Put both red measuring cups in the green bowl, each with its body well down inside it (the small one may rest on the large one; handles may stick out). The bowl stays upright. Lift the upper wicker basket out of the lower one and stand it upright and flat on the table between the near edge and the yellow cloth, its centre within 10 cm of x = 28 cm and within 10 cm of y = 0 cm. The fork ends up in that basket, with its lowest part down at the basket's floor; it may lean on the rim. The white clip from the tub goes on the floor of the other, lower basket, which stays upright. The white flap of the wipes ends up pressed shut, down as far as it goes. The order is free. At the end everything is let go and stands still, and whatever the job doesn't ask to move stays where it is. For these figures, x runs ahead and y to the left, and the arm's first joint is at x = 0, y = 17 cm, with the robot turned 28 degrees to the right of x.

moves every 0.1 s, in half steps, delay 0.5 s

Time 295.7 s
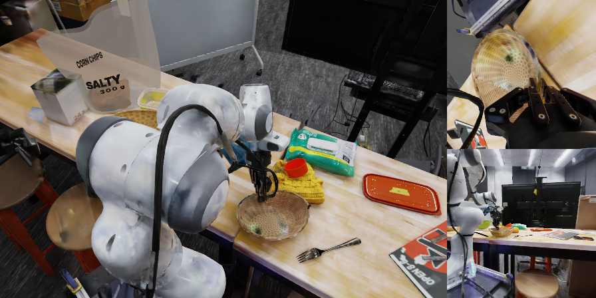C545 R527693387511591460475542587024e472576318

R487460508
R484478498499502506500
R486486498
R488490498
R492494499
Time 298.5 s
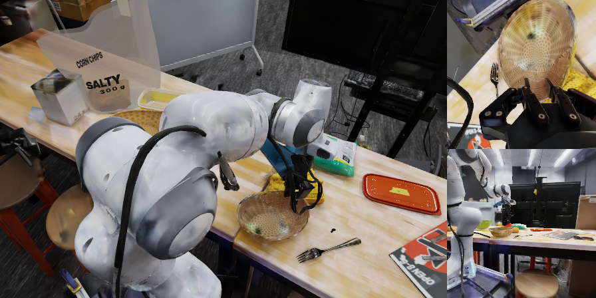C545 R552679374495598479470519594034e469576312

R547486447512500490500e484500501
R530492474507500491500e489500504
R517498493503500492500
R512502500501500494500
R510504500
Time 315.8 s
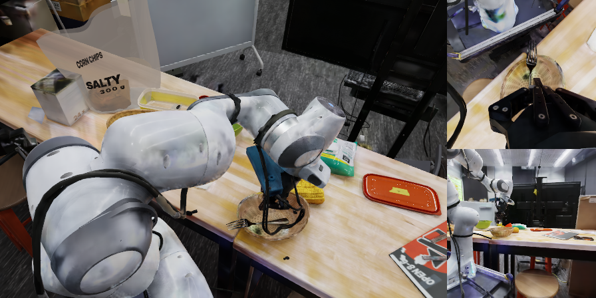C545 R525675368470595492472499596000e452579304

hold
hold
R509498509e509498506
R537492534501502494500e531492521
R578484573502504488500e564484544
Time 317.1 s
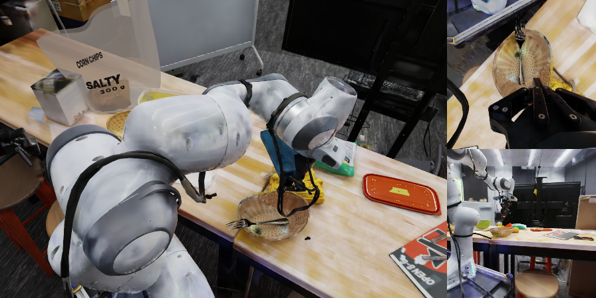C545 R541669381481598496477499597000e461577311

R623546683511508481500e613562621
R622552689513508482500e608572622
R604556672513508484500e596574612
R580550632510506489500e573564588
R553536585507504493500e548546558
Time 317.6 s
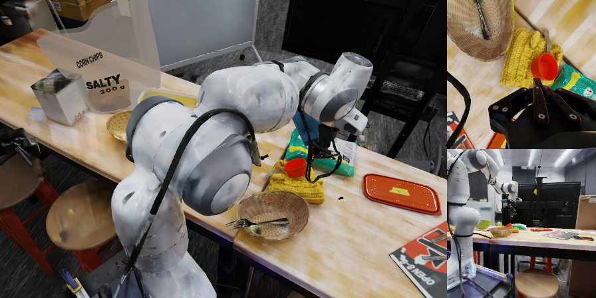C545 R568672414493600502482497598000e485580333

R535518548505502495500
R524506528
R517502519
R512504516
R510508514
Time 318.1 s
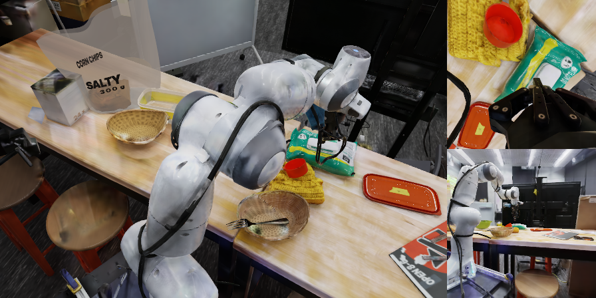C545 R583679439502600508486492599000e499588347

R508510513
R506510511
R505506507
R502502502
hold
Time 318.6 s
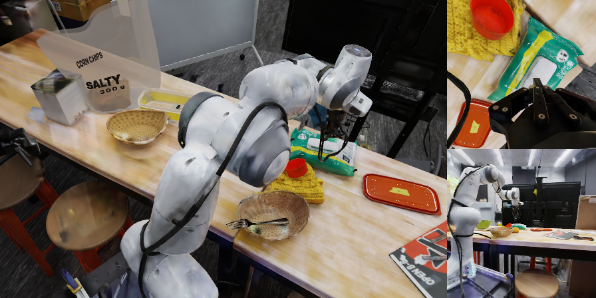C545 R585679441503600509487491599000e501590350

hold
hold
hold
hold
hold
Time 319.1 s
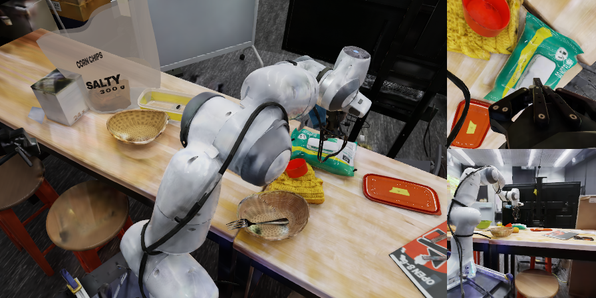C545 R586680443504599510487491599000e502591351

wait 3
R502518498
R506534499
R508546499
R510550500
R508540501
R506534501
R504528501
R502526498
R500528498
R500528498
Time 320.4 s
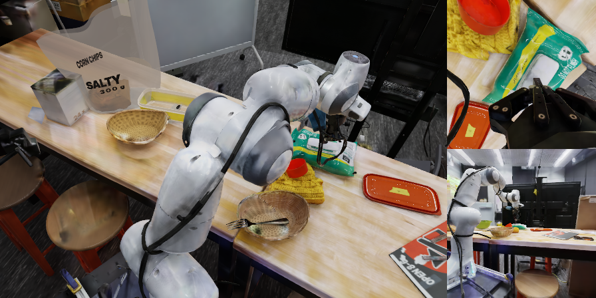C545 R587685443504600509487491599000e503592352

R500530498
R500526498
R500520498
R500516498
R500516498
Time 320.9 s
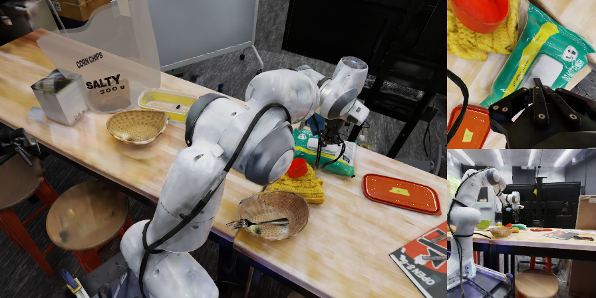C545 R587689443504600509487491599000e503593353

R500516498
R500516498
R500516498
R498516498
R498516498
R498516498
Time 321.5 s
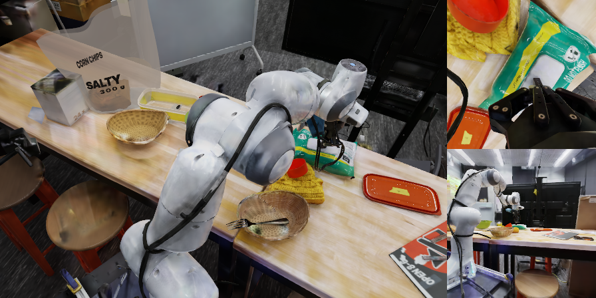C545 R588690443504599509487491599000e504593353

R498516498
R498516498
R498514498
R498514498
R498490498
R498464498
R498434498500498502540
R498406498500498502540
R497414495499498504540
R495434493497498504540
R493460491497498506540
R493478491497498506540
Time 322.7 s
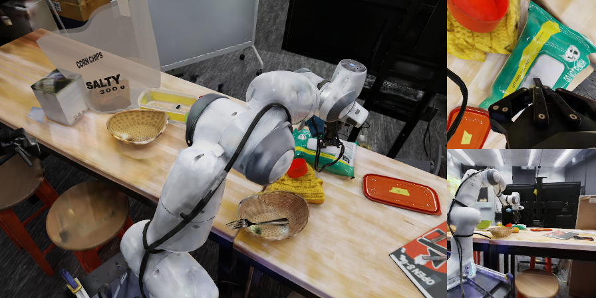C545 R588690443504599510487491599002e503593353

R495482491497498506540
R495482493497498504539
R497482495499498504530
R498486498500498502521
R498490498500498502511
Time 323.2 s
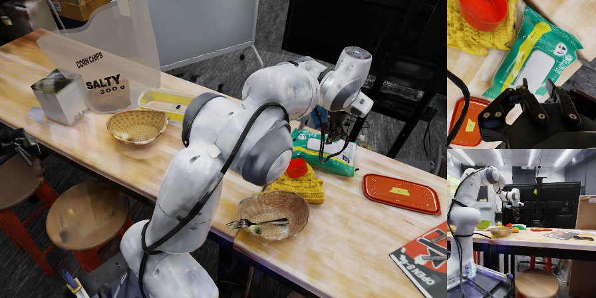C545 R588681444505599511487490599049e502592352

R498496500
R496498501
R495502503
R495502503
R495502503
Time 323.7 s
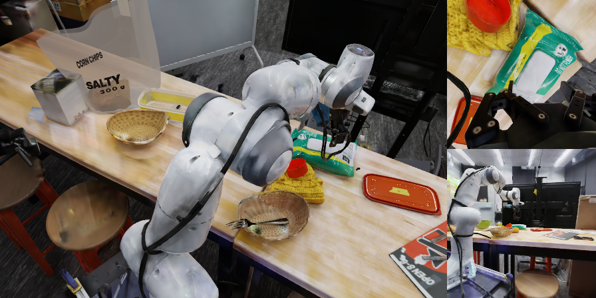C545 R588679443504600509486491599088e502592352

R498502502
hold
hold
hold
hold
hold
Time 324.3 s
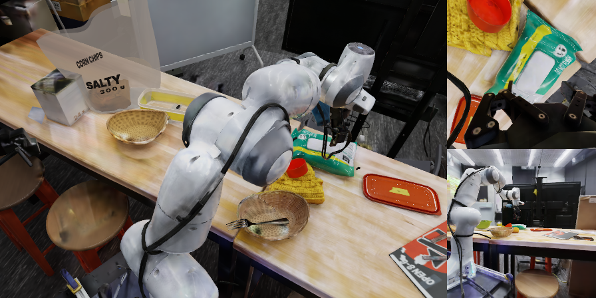C545 R588678443503600509485491599089e502592352

hold
R494504499498502500500e496498499
R479508493492504499500e490494498
R458516485485508496500e480490499
R435522474473512492500e466482497
R417522461464514484500e452476494
R403518450457516477500e443470491
R398512439456518469500e434466483
R403506432458520461500e431464477
R413498425461520453500e431464473
R425490425466518448500e434466467
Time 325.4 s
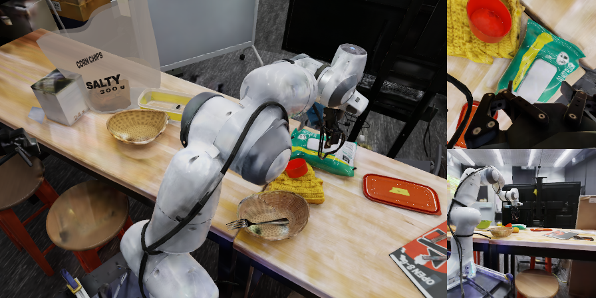C545 R582681441503600502488498599089e501591352

R438482430472514445500e439468464
R451478438480510446500e445470463
R462474447485508451500e451474464
R472474457490504458500e460480469
R485478469495502469500e472484475
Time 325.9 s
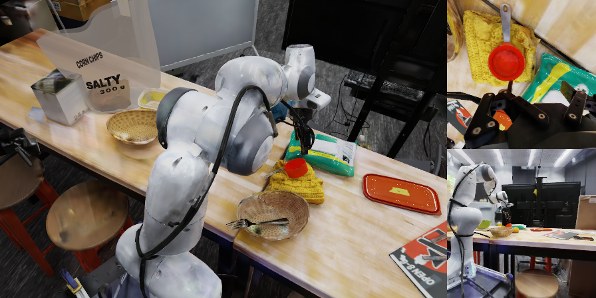C545 R564685433519595474501526597089e491587351

R495482479499502478500e481490481
R504486486500500486500
R507488491500500490500
R507490495499500492500
R507492497499500492500
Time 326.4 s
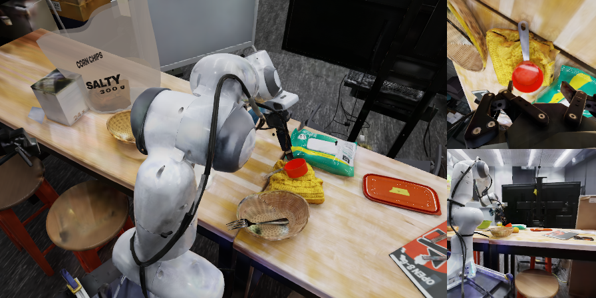C545 R554682424543581461516536592089e483583347

R502492498501498494500
R498494500
R498496500
hold
hold
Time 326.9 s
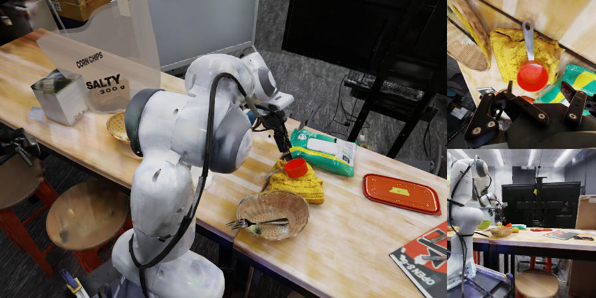C545 R555681422546579460518536592089e482582345

R502504502
R502504502
R501504504
R501502504
R501502504
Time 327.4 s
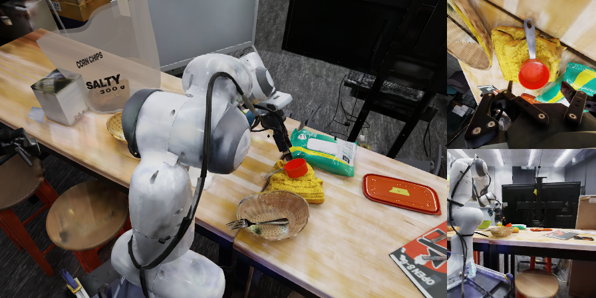C545 R554680422548578460518535592089e481582345

R511520496
R518534489
R523542483
R523542481
R520538487
R518532491
R515528494
R515524494
R517524497
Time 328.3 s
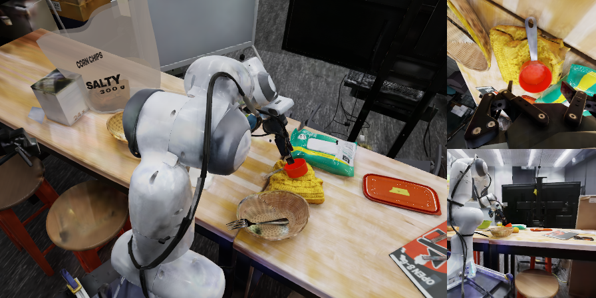C545 R556684419548579461517535592089e481582344

R517524497
R517522497
R514518498
R512514500
R510510502
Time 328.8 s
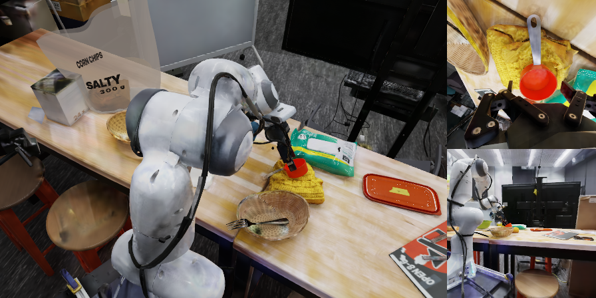C545 R558688417548579461517535592089e482582345

R508508503
R506508503
R504506503
R501504504
R501500506
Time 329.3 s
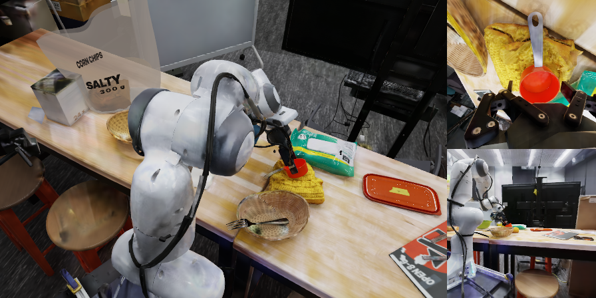C545 R560690416548579461517535592089e483582345

R501498506
R501496504
R501496504
hold
hold
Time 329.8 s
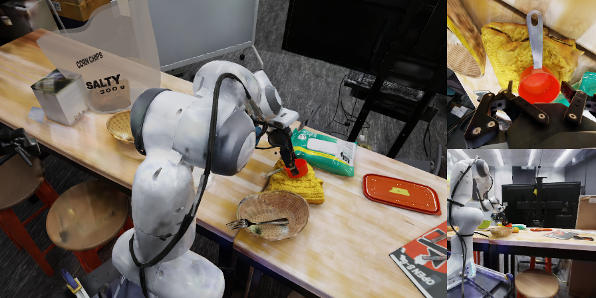C545 R560692416548579461518535592089e483583346

hold
hold
hold
hold
hold
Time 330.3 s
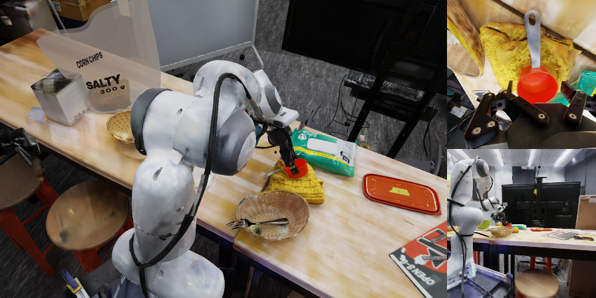C545 R560691417548579461518534592089e484583346

hold
hold
hold
hold
R498498498498500502460
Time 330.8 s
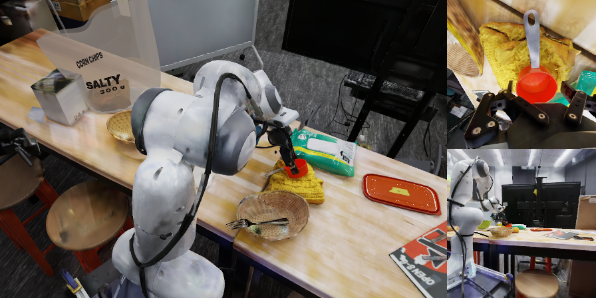C545 R561691417548579461518534592089e484583346

R498498498498500502460
R498498498498500502460
R498500498498500502460
R498492500500500502460
R498482500500500502460
R498438500500500502460
R498396500
R494406499
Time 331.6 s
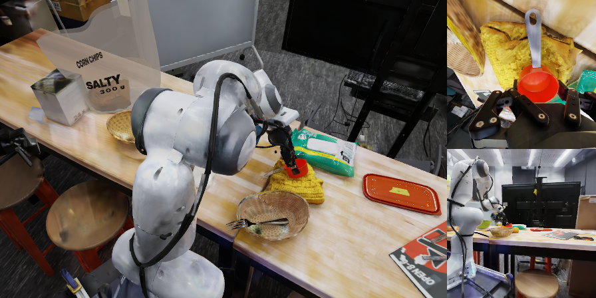C545 R561691417548579461518535592072e484583346

R490432498
R487468494
R487492494
R489502494
R489502494
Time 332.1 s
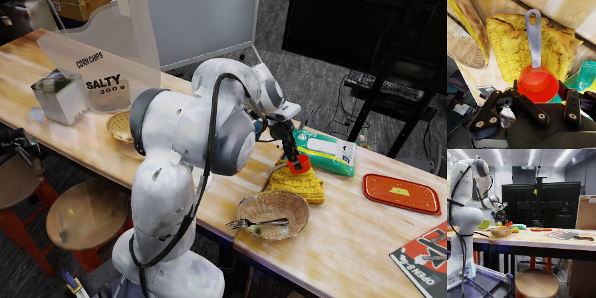C545 R562682417548578460518536591072e483582345

R491500494
R493500495
R495498495
R497498495
R497496495
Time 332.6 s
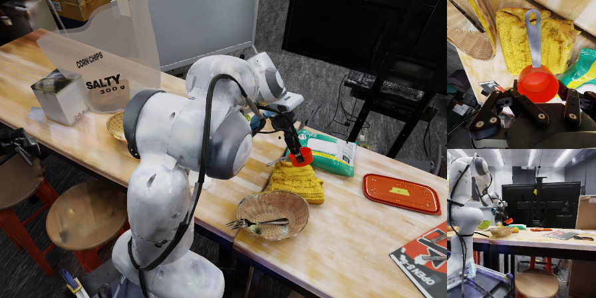C545 R561678417548578460518536592072e482581342

R498498498
R498498498
hold
hold
hold
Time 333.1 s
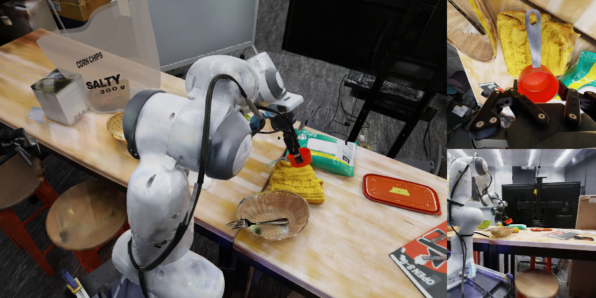C545 R561678417547579460518536592072e481581342

hold
hold
hold
R487498516495486505490
R471494530488472510490
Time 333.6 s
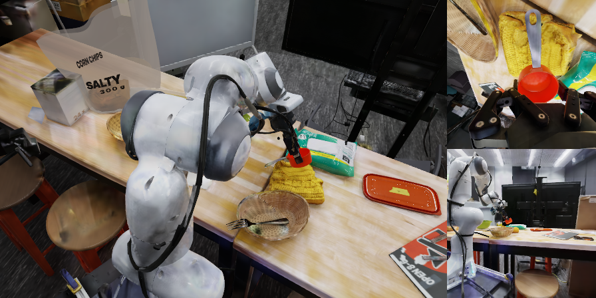C545 R560677416547579460518536592072e481581341

R457490542484460514490
R450488547481454515490
R448484548481454517490
R450484547481454517490
R452482547479454517490
R452482547479454517490
R452482549479454517490
R452482547477454517490
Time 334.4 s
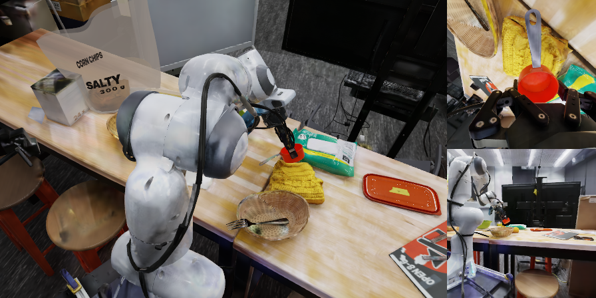C545 R554677422549579463496544590072e479580342

R452482547477454517490
R452482547477454517490
R454482549477454519490
R453484551477454519490
R453486551477454517490
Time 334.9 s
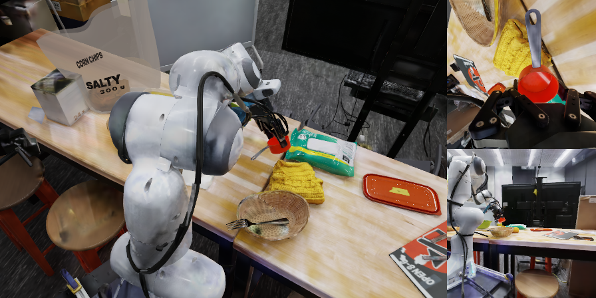C545 R543675431551581470461552576072e477580342

R453488553477456517490
R453490555477456517490
R452492557477456517490
R454494560477454517490
R452494561475454518490
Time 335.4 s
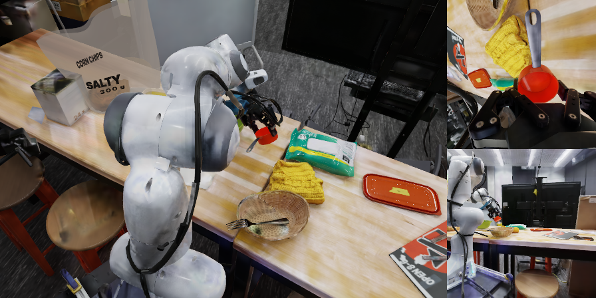C545 R533672438550583475435555552072e476580342

R452498561475454518490
R452502561477456519490
R454506560477456517490
R456510558477456517490
R459516556477456517490
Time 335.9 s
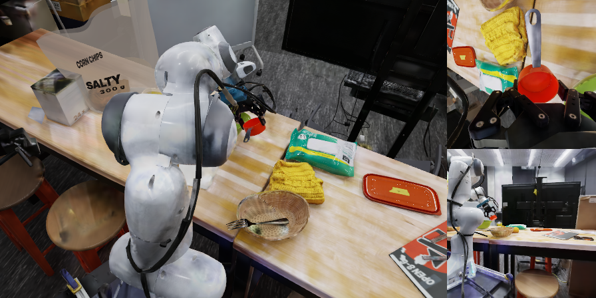C545 R524670445548585479419552525072e475581344

R459518556477456519490
R461524555477456519490
R463526553477456519490
R466532551477456519490
R466536549477456519490
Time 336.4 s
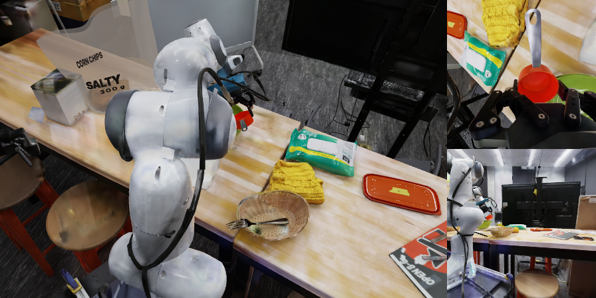C545 R513670454545588482411543488072e475583350

R466540549477454519490
R464544549479454519490
R464548551479456519490
R464550551479458519490
R475538543486470514490
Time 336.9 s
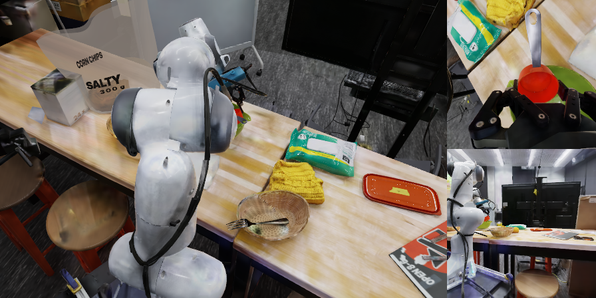C545 R505675461540590483415529456072e475586356

R484538538488478512490
R491538531490482511490
R494536527491484509490
R494534525493486509490
R496528526495492507490
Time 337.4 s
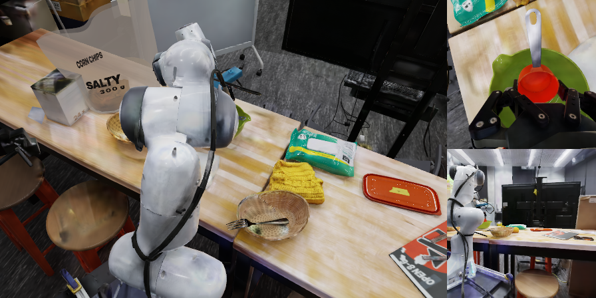C545 R498683466536592482430514430072e476590362

R500524524499496504490
R505522521
R505522519
R507524519
R509526520
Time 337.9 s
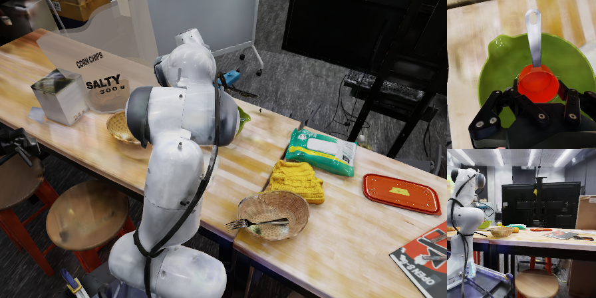C545 R496689468534592480438506422072e477593366

R509522522
R509518520
R509512520
R511510520
R511508520
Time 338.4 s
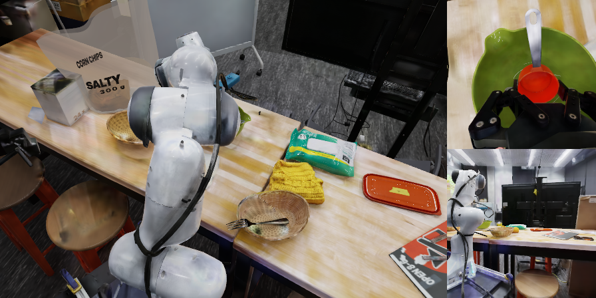C545 R496692468534592479438504421072e478594368

R511508520
R509508518
R508506513
R504506511
R501506508
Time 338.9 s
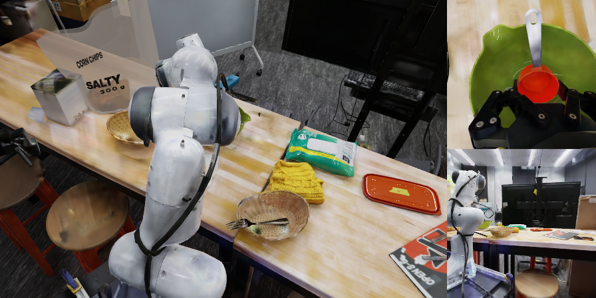C545 R496693468533592479439504421072e478594368

R499506506
R498506502
R498506500
R498506500
R498506500
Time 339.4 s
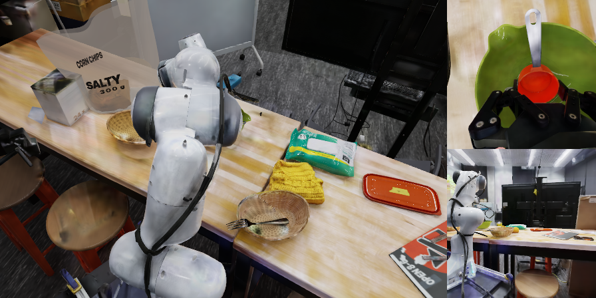C545 R497693470533592481439506421072e479595369

R498504500
R498504500
R498504500
R498504498
R498504498
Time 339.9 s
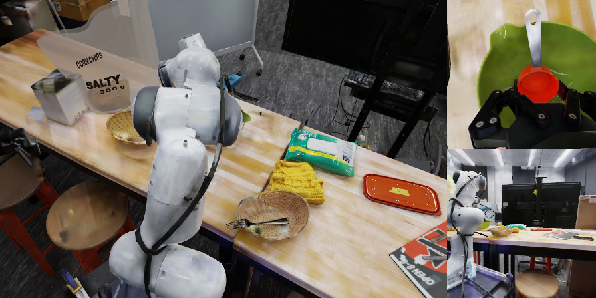C545 R497693471533592481438506421072e479595369

R498504498
R498504498498500502514
R498504498498500502510
R498504498498500502510
hold
R491452507
R482404511
R481366507
R484346498
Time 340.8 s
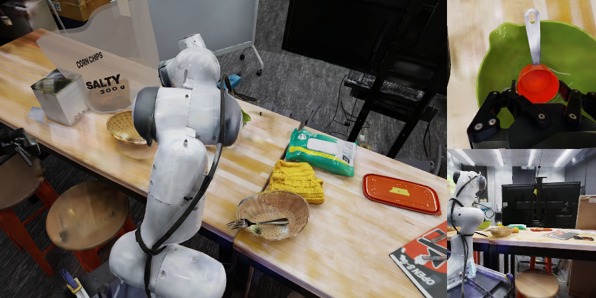C545 R497695471533592480438505422083e479595369

R487382490
R490424484
R489464482495498503500
R489486480493498503500
R489490480493498503500
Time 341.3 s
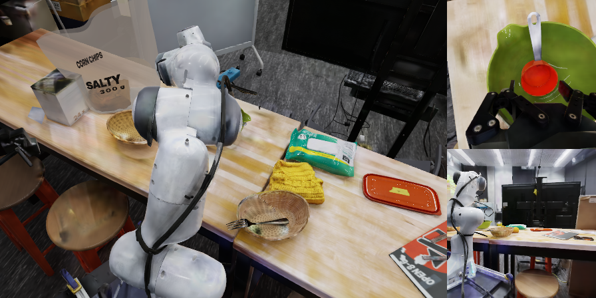C545 R496683474533592482437507422083e479596370

R489490480493496503500
R492488485
R496488489
R501488492
R503490494
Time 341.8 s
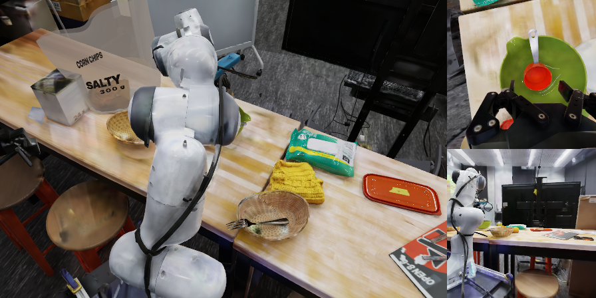C545 R495675474533592482437507422083e478594368

R503494496
hold
hold
R500506498
R500506500
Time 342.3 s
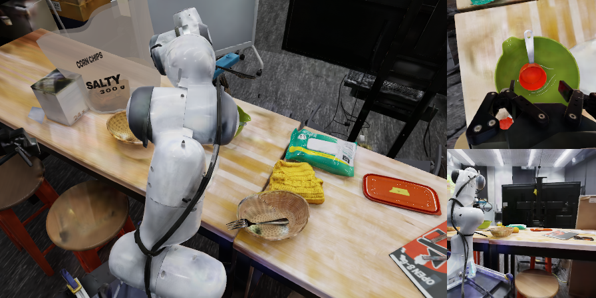C545 R494674472533592480439505421083e477594368

R500504500
hold
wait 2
R494506509503506505500e501504504
R481516533512522516500e503514519
R463526567523542532500e503530535
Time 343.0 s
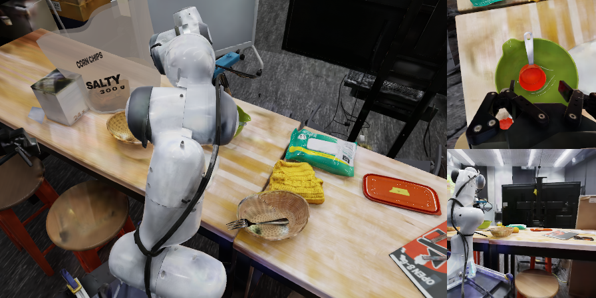C545 R494674472533592480439505421083e477594368

R452526610532560543500e504546553
R450520638537568546500e504560565
R457512645534566542500e501566569
R466508624526552530500e501560561
R480506588516532517500e499546546
R489506559509518507500
R496506540506510503500
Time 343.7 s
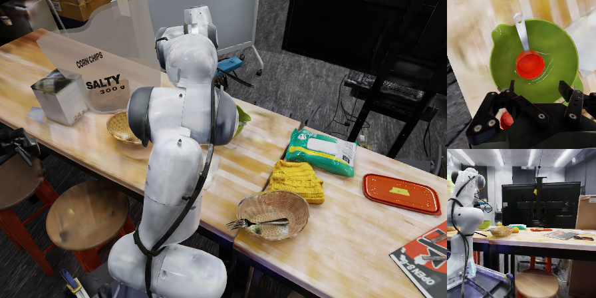C545 R487676480509599486421499439083e477596370

R499504530506506501500
R502504525504506501500
R502504523504506501500
R503506521
R502506514
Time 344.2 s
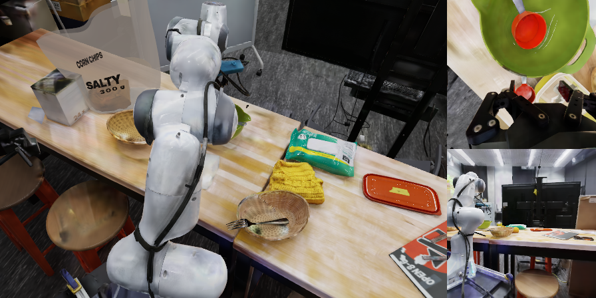C545 R483677492494600495411493455083e477602376

R500504510
hold
hold
R500496498
R501498496
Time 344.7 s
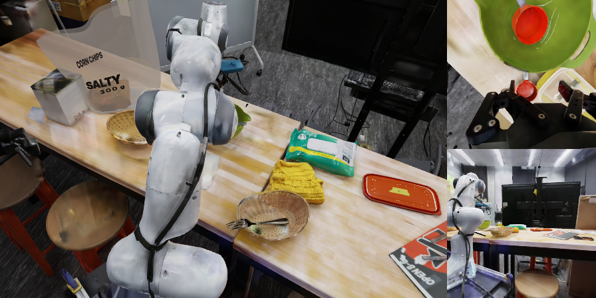C545 R483677495494600497410493458083e477603377

R501498494
R499500494
R501500494
R501500494
R501500494
